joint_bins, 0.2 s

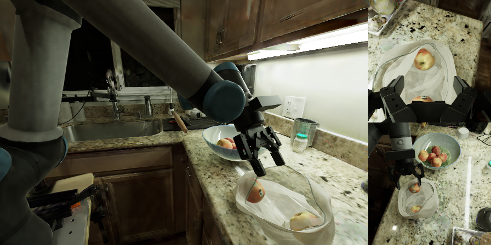R joints -195 -70 110 -143 -127 64, 568 -169 140, 3 -63 -77, -100 -9 4, 79. Camera 237 -350 355, 43 85 -30, 89 -46 -1

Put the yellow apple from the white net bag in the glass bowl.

122 140 128 110 130 118 237
